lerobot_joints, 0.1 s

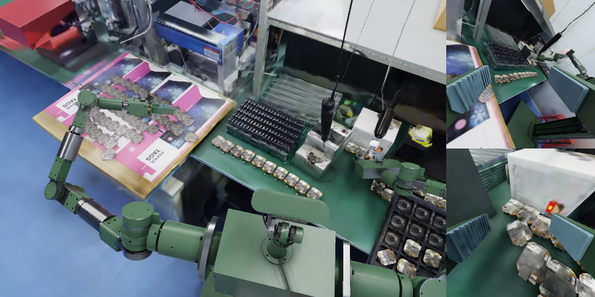R joints 13 43 -26 -117 30 52 85, 569 -338 79, 81 17 -56, 23 -97 4, 81. L joints 31 25 -58 -83 -136 75 17, 494 458 248, 32 -91 -25, -69 -41 60, 80. Camera -264 66 1119, 58 14 -80, 23 -97 0
{"right_j1.pos": 13.5, "right_j2.pos": 42.7, "right_j3.pos": -26.0, "right_j4.pos": -117.2, "right_j5.pos": 29.7, "right_j6.pos": 51.6, "right_j7.pos": 84.9, "right_grip.pos": 94, "left_j1.pos": 30.6, "left_j2.pos": 25.5, "left_j3.pos": -58.5, "left_j4.pos": -83.0, "left_j5.pos": -135.6, "left_j6.pos": 74.7, "left_j7.pos": 17.1, "left_grip.pos": 93}

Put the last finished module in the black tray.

{"right_j1.pos": 10.2, "right_j2.pos": 44.8, "right_j3.pos": -23.4, "right_j4.pos": -115.4, "right_j5.pos": 29.4, "right_j6.pos": 54.8, "right_j7.pos": 88.4, "right_grip.pos": 95, "left_j1.pos": 30.6, "left_j2.pos": 25.7, "left_j3.pos": -58.3, "left_j4.pos": -83.3, "left_j5.pos": -135.5, "left_j6.pos": 74.7, "left_j7.pos": 17.0, "left_grip.pos": 93}
